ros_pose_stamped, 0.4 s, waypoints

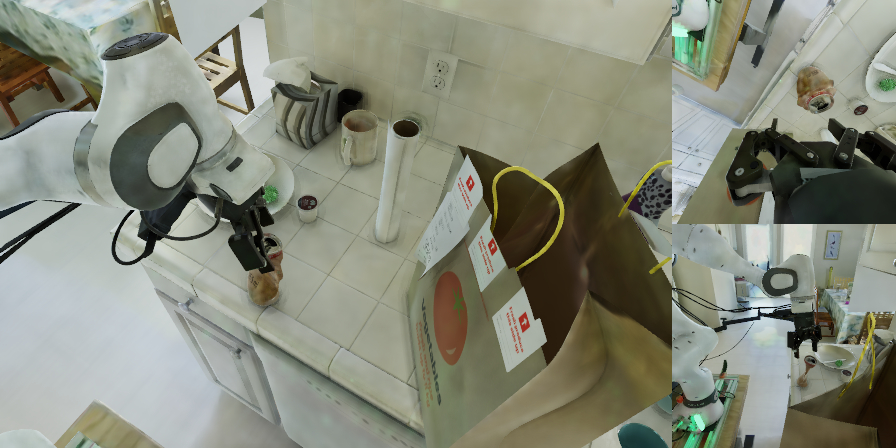R 422 25 190, 12 -26 -96, 82 57 -6, 88. Camera 115 -264 762, 54 30 -78, 49 -87 0
pose: {position: {x: 0.4223, y: 0.0254, z: 0.1895}, orientation: {x: 0.453, y: 0.880, z: -0.092, w: 0.113}}
gripper: {position: 0.0878}

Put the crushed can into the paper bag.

pose: {position: {x: 0.4454, y: 0.0580, z: 0.1740}, orientation: {x: 0.597, y: 0.791, z: -0.078, w: 0.107}}
